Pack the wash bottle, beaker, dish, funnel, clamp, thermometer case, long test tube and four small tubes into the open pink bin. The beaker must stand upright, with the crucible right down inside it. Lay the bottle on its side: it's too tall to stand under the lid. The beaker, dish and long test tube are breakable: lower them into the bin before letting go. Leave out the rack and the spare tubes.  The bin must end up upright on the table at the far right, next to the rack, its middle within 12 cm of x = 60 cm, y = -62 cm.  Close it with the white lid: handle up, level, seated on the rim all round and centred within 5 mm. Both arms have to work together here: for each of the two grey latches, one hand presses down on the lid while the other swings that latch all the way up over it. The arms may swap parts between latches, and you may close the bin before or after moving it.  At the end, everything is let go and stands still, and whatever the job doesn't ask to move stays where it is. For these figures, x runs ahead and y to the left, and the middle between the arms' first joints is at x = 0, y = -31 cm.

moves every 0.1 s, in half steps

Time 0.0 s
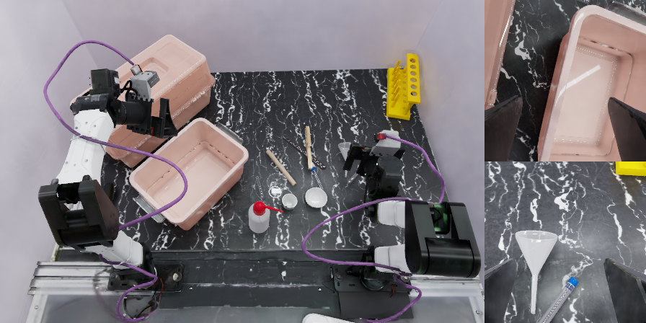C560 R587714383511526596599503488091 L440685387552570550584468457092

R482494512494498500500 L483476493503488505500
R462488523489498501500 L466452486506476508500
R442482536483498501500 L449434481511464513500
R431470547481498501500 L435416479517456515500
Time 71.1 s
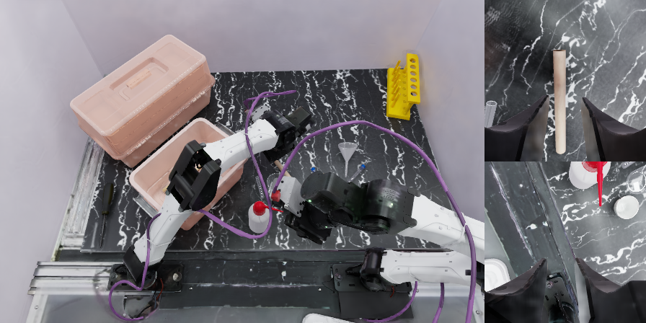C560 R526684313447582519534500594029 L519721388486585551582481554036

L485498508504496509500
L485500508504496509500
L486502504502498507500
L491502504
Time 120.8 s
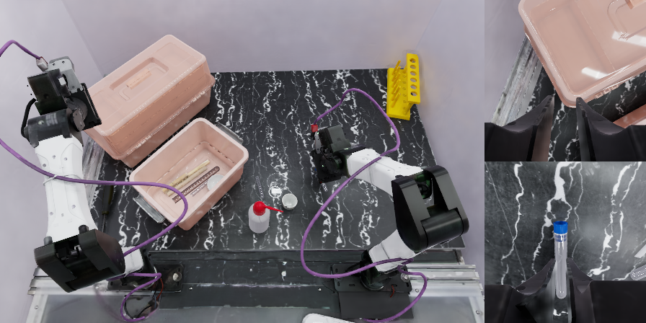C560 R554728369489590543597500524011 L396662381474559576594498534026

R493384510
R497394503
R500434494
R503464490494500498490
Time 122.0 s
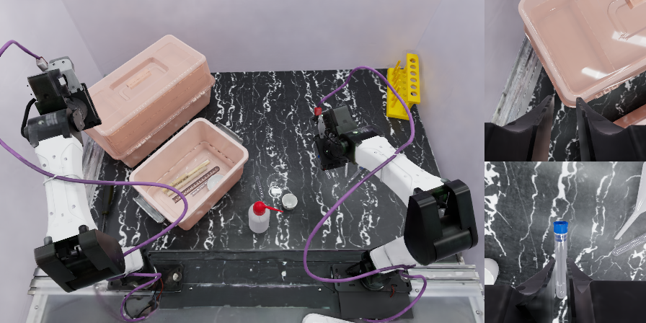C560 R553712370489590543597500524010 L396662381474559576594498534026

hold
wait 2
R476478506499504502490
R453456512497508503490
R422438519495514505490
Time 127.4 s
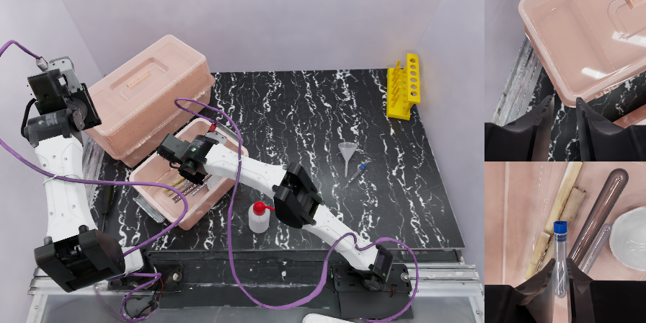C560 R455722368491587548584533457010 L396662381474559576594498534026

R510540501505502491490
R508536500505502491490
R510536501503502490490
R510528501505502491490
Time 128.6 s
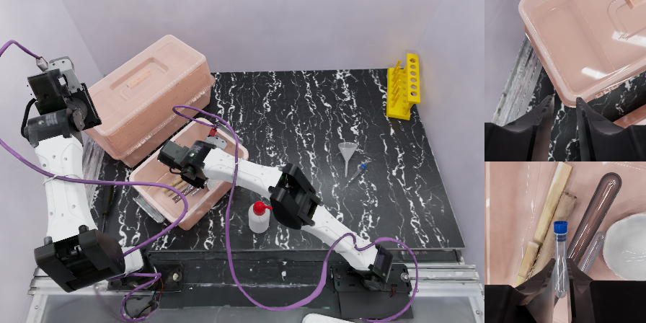C560 R456726368495586550585530456010 L396662381474559576594498534026

hold
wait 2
R500498500500500500514
R500498500500500500513
R500498500500500500512
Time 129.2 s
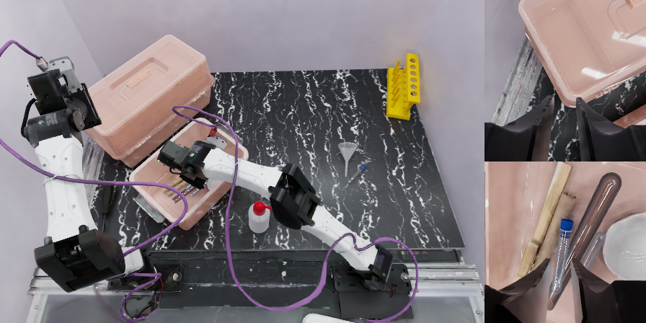C560 R456727368495586550585530456022 L396662381474559576594498534026

hold
hold
hold
hold
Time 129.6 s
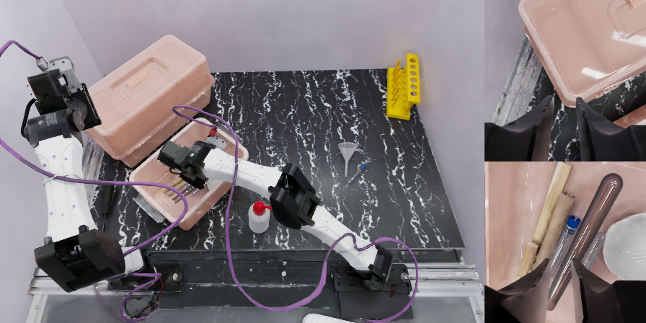C560 R456727368495586550585530456022 L396662381474559576594498534026

R503472497499500502500
R508444494501498504500
R527408499502498507500
R548374505503498511500
R570338510504498514500
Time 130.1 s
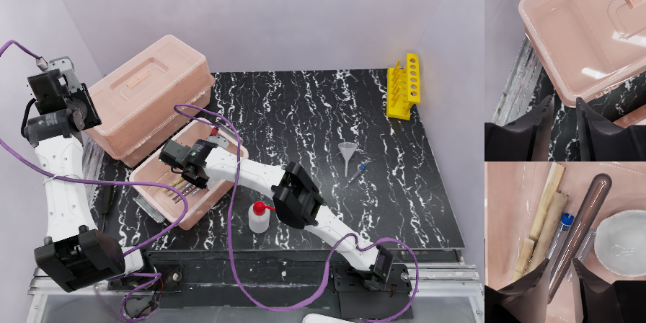C560 R459722367495587550585530457022 L396662381474559576594498534026

R554352509504498514500
R562352518504498516500
R575374515500500508500
R596382506
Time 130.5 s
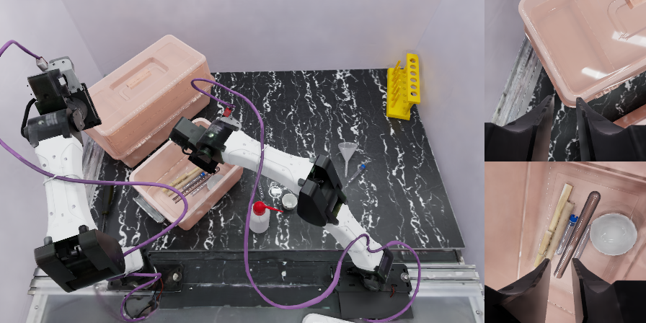C560 R467702370491584553582536456022 L396662381474559576594498534026

R614374508494502498500
R625370506495504496500
R624398508492506491500
R618424511491506489500
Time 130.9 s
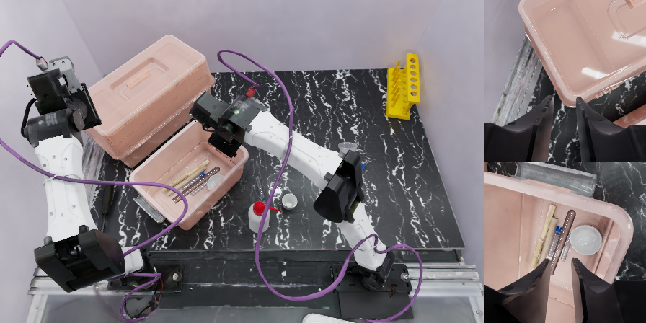C560 R483688373496585552581533452022 L396662381474559576594498534026

R613448511489506487500
R584464503491504489500
R582470503492504491500
R585474501494504492500
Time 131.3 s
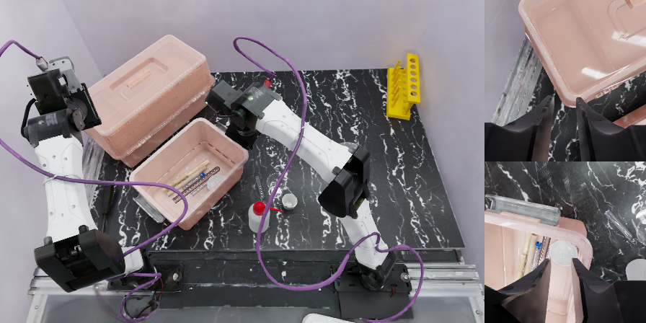C560 R494687376506588548581524446022 L396662381474559576594498534026

R598480507494506490500
R582480505496504493500
R581488506498504493500
R582498503498502493500
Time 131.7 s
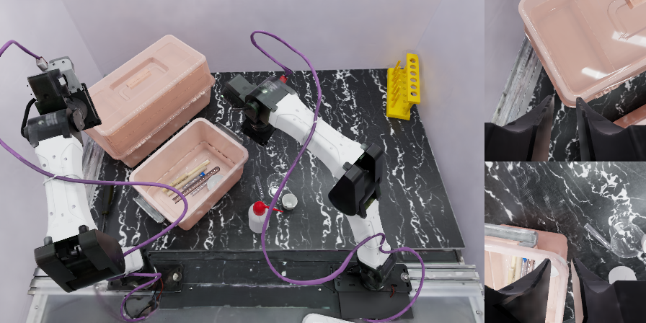C560 R506689378513589544580517442022 L396662381474559576594498534026

R589506500496504491500
R593502508502506494500
R590500511505506497500
R587504508505504497500
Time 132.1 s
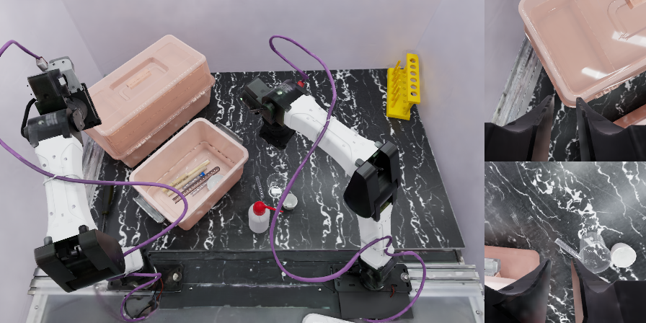C560 R519694377520590539578509438022 L396662381474559576594498534026

R588504511507504498500
R588506511509502496500
R591512507507502496500
R566500508509500498500
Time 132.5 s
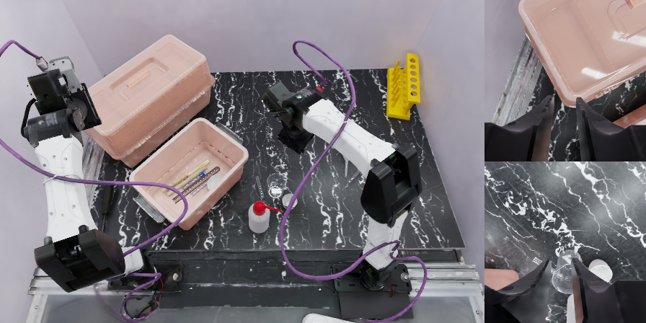C560 R533699377525590537576505435022 L396662381474559576594498534026

R564500508509500498506
R569506507509500496506
R587516500507502496505
R572506502507502496500
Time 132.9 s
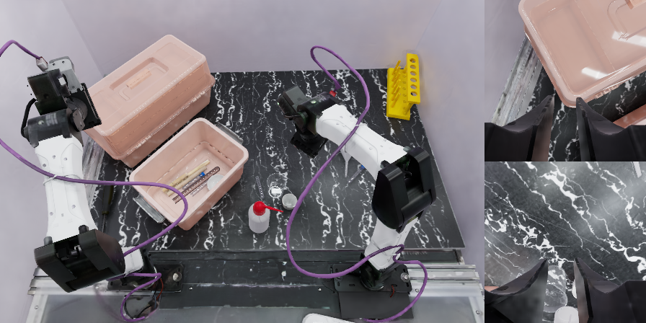C560 R543703376528589536575503434028 L396662381474559576594498534026

R572504504509502496500
R572508504509500496500
R587520495507502496500
R573510498507502496500
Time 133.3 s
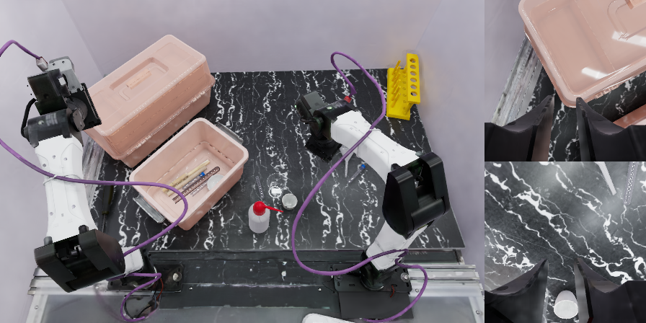C560 R554707375531589534573501432028 L396662381474559576594498534026

R570508501509500496500
R568512501511498497500
R585522495510500494500
R570514497507500496500
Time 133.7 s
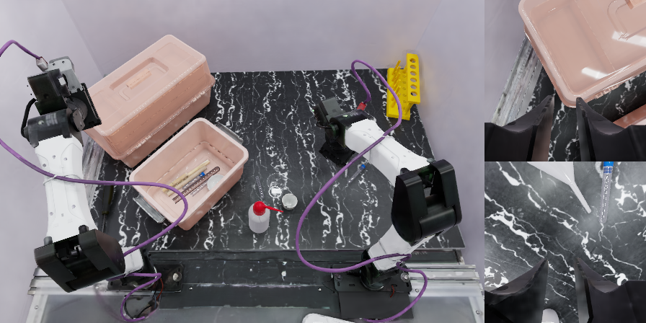C560 R564712373534588534571500430028 L396662381474559576594498534026

R566514502509498496505
R561516505511498497505
R568524496509498496500
R563518497509500496500
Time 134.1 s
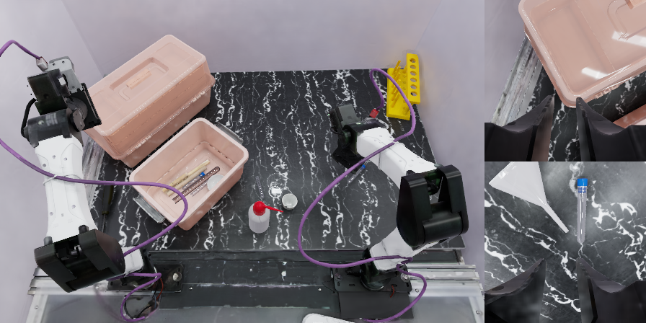C560 R574717372536587533570498429032 L396662381474559576594498534026

R540504505511496499500
R531502509511496499500
R527504508511496499500
R529508502508498500500
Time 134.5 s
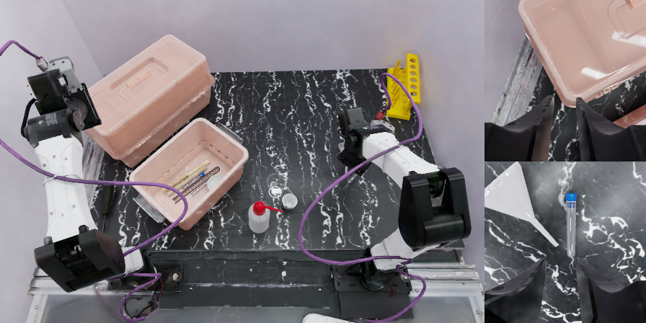C560 R579719372537586535570498429032 L396662381474559576594498534026

R527506499506498500500
R522502502508498500500
R518500503508496500500
R518502501508498502500
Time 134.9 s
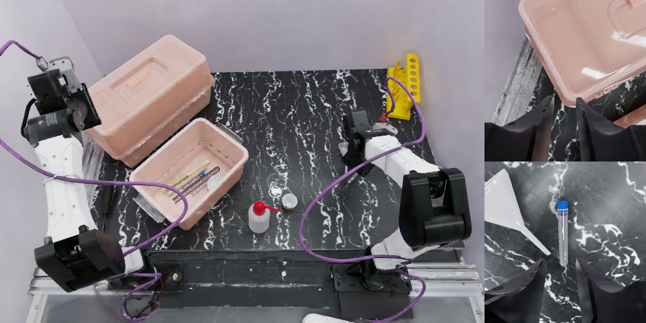C560 R582722372538586535570497429032 L396662381474559576594498534026

R518502501508498502500
R516500501508498502500
R510496501508498502500
R506492502508496502500
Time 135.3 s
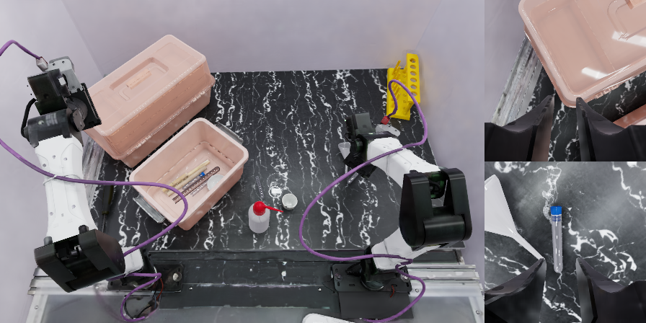C560 R584723372539585535570497429032 L396662381474559576594498534026

R503490503507498504500
R504492501507498504500
R502492499505498504500
R502492499505498504500
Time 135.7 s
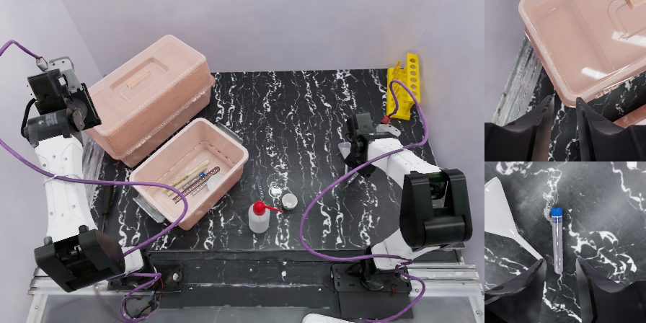C560 R584722372539585536570498429032 L396662381474559576594498534026

R502492501505498504500
R499496502
hold
R498504499
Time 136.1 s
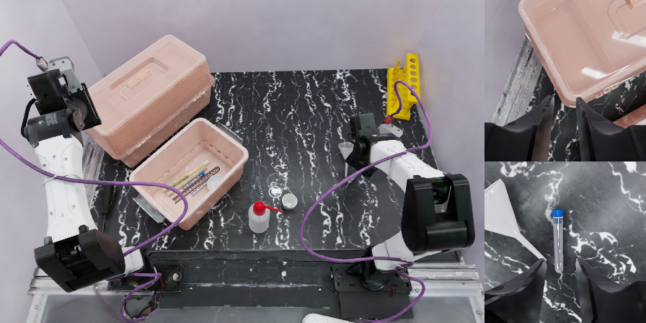C560 R584721372537584538571501429032 L396662381474559576594498534026

hold
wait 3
R502506501
R502512501
R503514503
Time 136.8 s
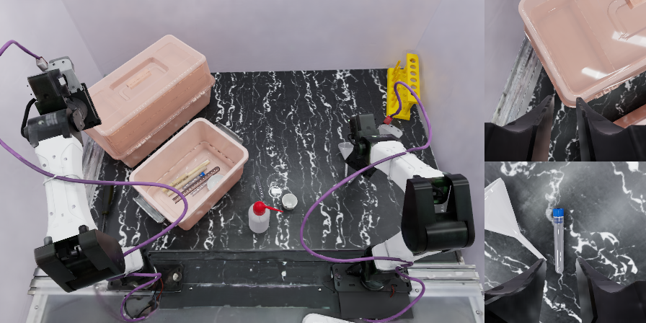C560 R584722372537585539571501429032 L396662381474559576594498534026

R503518503
R505522504
R505524504
R504528501496498499500
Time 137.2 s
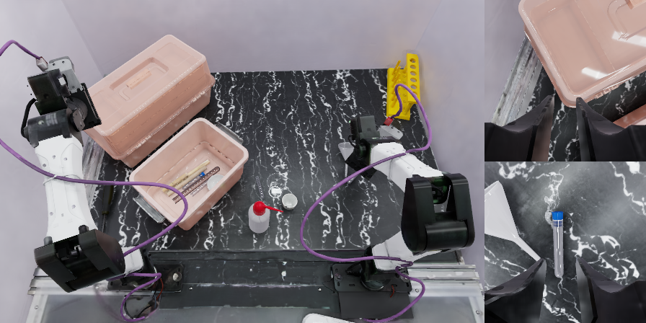C560 R585723373537584539571502429032 L396662381474559576594498534026

R503530503
R503528503
R503528503
R505528504
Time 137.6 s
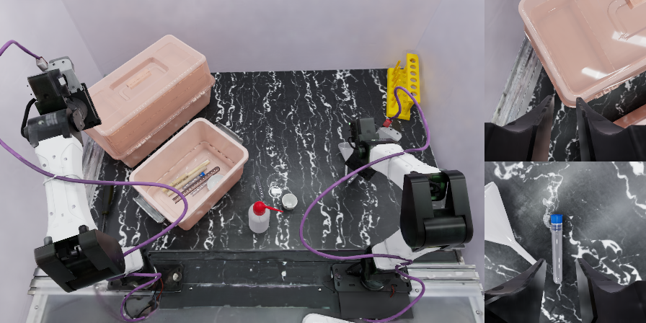C560 R585726373537584539571502430032 L396662381474559576594498534026

R503526503
R503528503
R503528503
R503526503496498499500
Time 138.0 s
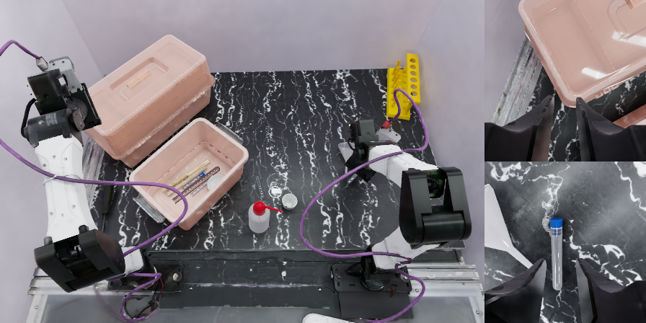C560 R586729373537584539571501430032 L396662381474559576594498534026

R503528503
R503528503
R503528503
R502528501
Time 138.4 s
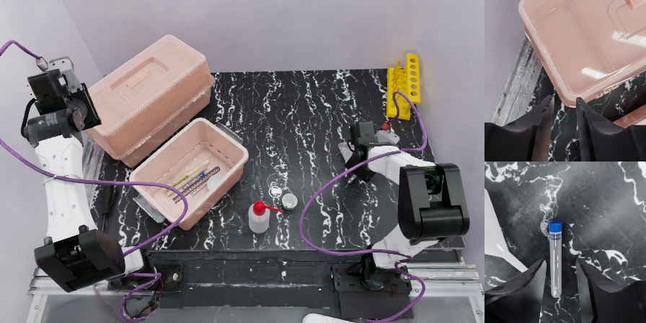C560 R586731374537584539572501430032 L396662381474559576594498534026

R502528501
R500528500
R501530498
R500530500
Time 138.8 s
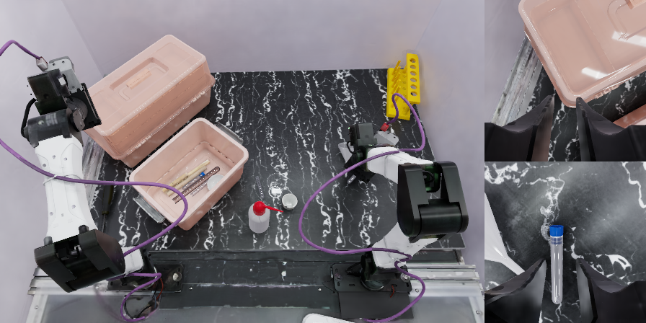C560 R586733375537583541572502430032 L396662381474559576594498534026

R500500500500500500500
R500500500500500500500
hold
hold
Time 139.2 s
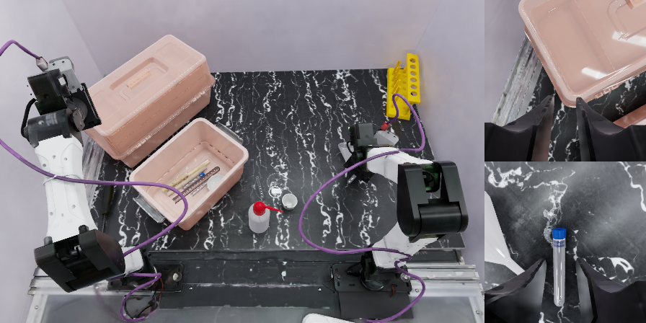C560 R586733375537583542572502431032 L396662381474559576594498534026

R499502496498500499467
R499502496498500499467
R499502496498500499479
R501502498498500499490
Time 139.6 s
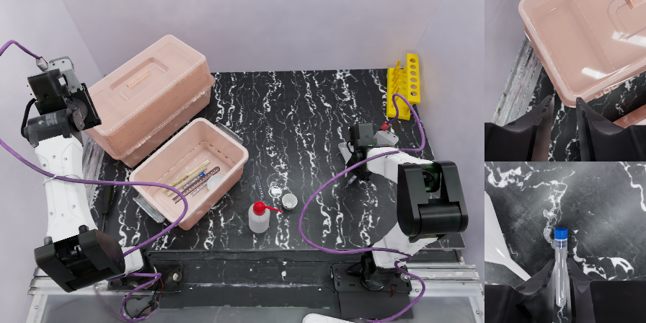C560 R586733375537583542572502431011 L396662381474559576594498534026

R501502498498500499490
R501502496498500499490
R501474498
R501448498
R501418498
R499390510
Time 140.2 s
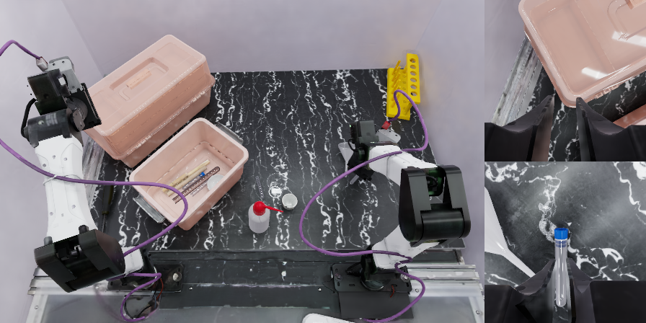C560 R586727374537584540572501431011 L396662381474559576594498534026

R499384512
R499392504
R500432494
R501464490
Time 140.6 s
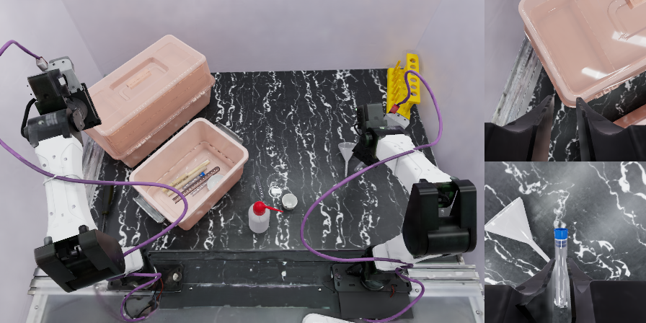C560 R586713376537583542572503431011 L396662381474559576594498534026

R500484492
R501488498
R500484506
R499484510
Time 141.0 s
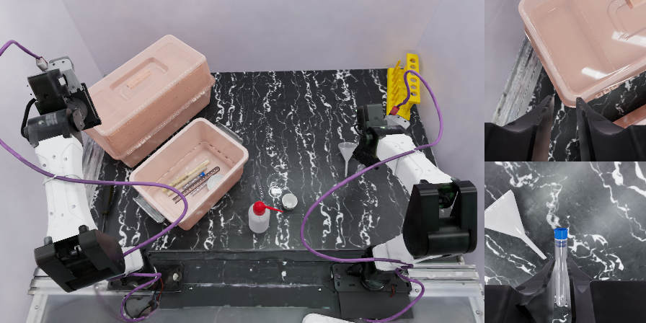C560 R586714373538584539572500430011 L396662381474559576594498534026

R499484512
R499486512
R500492506
R501496502
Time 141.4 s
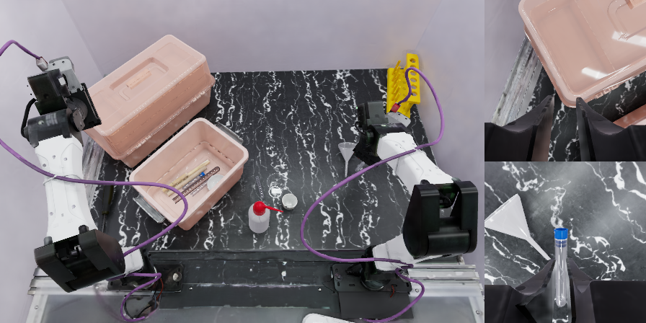C560 R586712375537583540572501431011 L396662381474559576594498534026

hold
hold
R475480507501498502490
R450460515
R426450520501496504490
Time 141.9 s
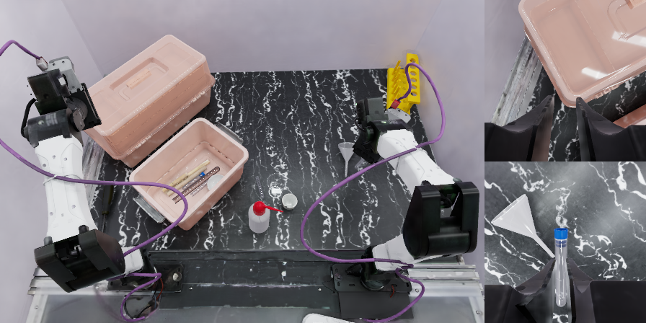C560 R583707377536583543573504432011 L396662381474559576594498534026

R410456518498496506490
R415478507491500504490
R443502496487504501490
R443506494488506499490
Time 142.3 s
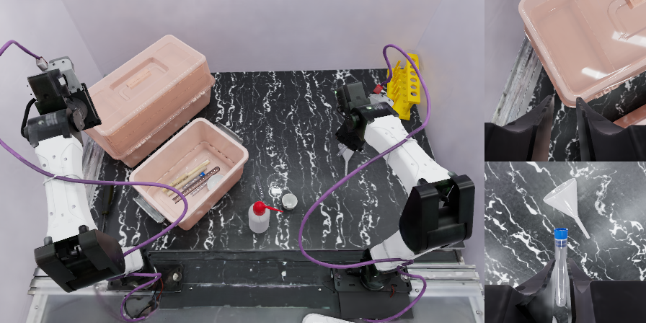C560 R570699381530583546576508435011 L396662381474559576594498534026

R441500496490506499490
R424492505492502500490
R438496505494502498490
R439500501492504498490
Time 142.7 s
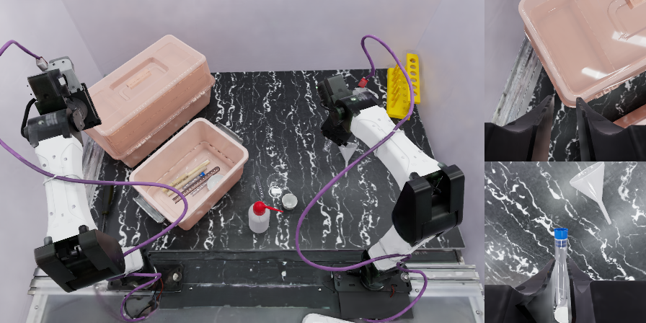C560 R559695383527584546577510437011 L396662381474559576594498534026

R438502499492504498490
R424496503492502498490
R437504501495502496490
R440506500495502496490
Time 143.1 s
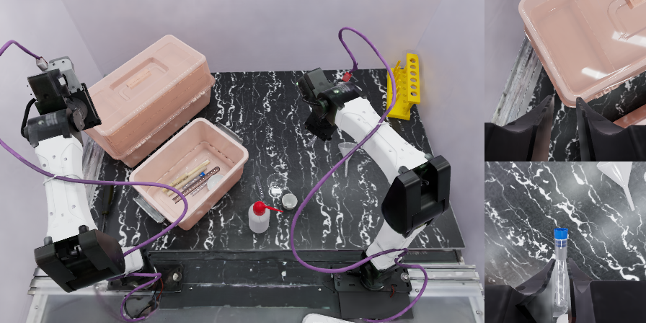C560 R547691384524585547578512438011 L396662381474559576594498534026

R438506499495504496490
R424498505497502497490
R437504503
R438506497495502496490
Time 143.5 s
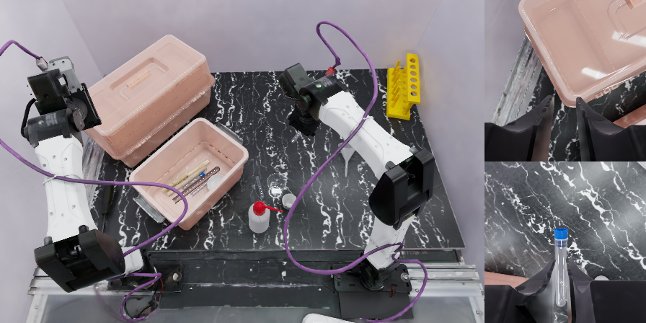C560 R536688386520585548579515440011 L396662381474559576594498534026

R439506495495502496490
R423502501497500497490
R440510498
R441514494497500495490
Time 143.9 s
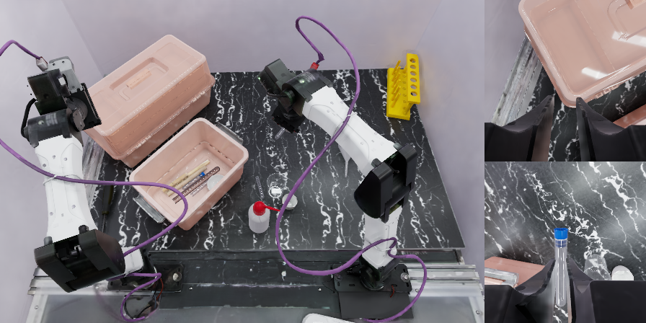C560 R524685387516585550580519443011 L396662381474559576594498534026

R442512492497502495490
R432504497499500498490
R418506495501498498490
R416512489501498498490
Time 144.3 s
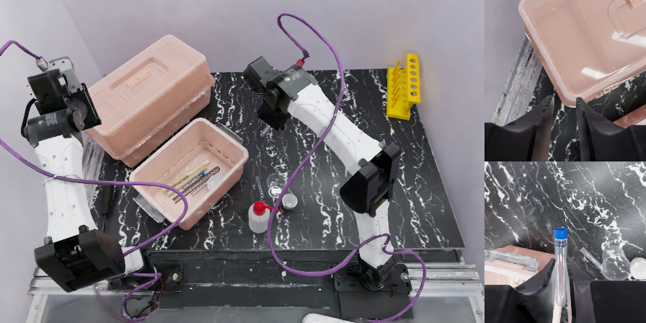C560 R513681387512585552580523445011 L396662381474559576594498534026

R433516487499500496490
R430514484501498498490
R428512482502498499490
R437514482502498499490
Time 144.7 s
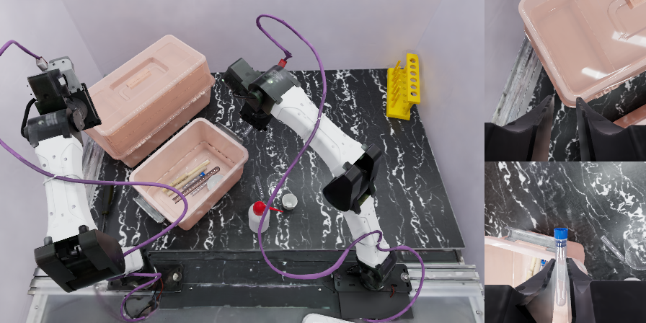C560 R501678385506583555581528449011 L396662381474559576594498534026

R430520474504496499490
R428530467504496499490
R430530470506496502490
R429540473509494505490
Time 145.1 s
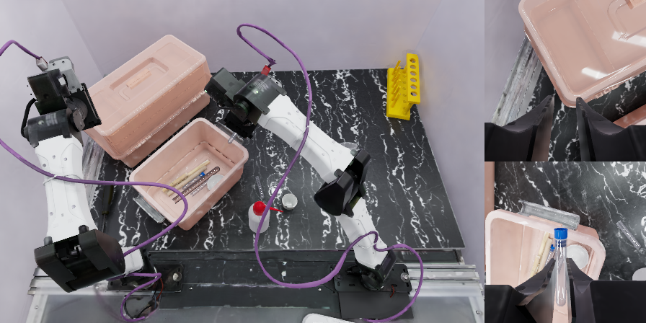C560 R491678380500582557583532453011 L396662381474559576594498534026

R429548480510494507490
R432566485509496505490
R425554487512498510490
R426540491515500513490
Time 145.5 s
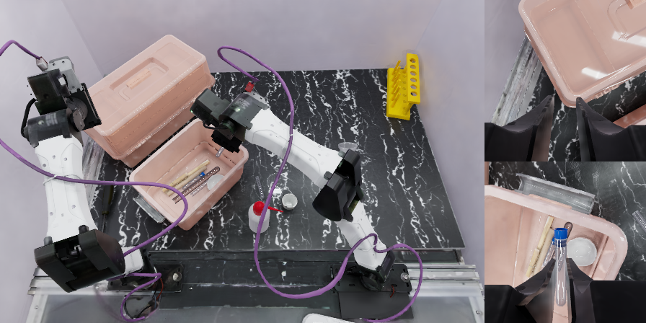C560 R481689376497582557584532457011 L396662381474559576594498534026

R429552492512500508490
R436570492510502503490
R438586493506502500490
R451590496504504495490
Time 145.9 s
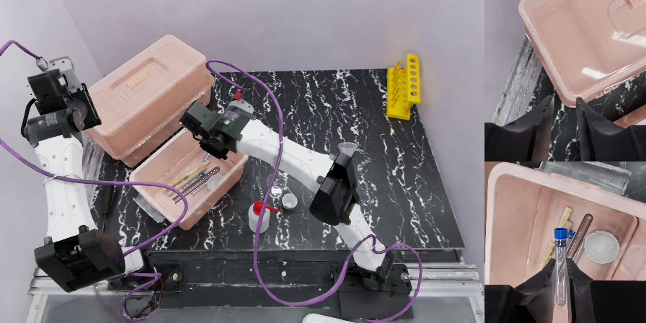C560 R473692374492580560583539460011 L396662381474559576594498534026

R454606493501504490490
R455608491501506490490
R459596490503506490490
R454596487503506490490
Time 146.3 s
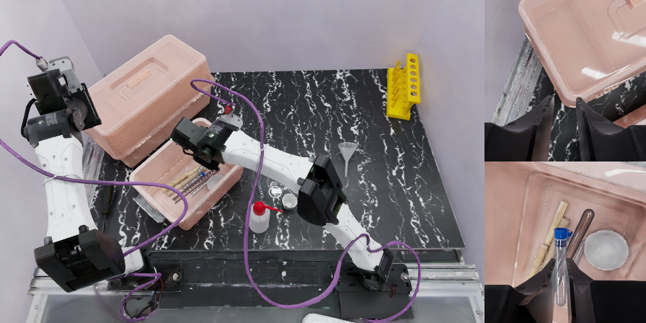C560 R467706372496581558585534459011 L396662381474559576594498534026

R455586489504506493490
R457576492504508493490
R469574491504506493490
R479570492503506490490
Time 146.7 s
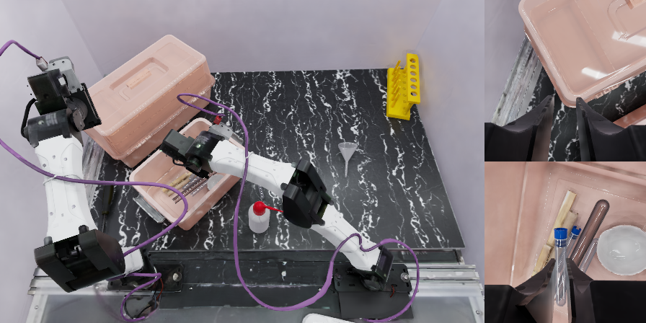C560 R461714371497581559584534458011 L396662381474559576594498534026

R493566490503506490490
R493558494503506490490
R495554495502504492490
R495552495504504493490
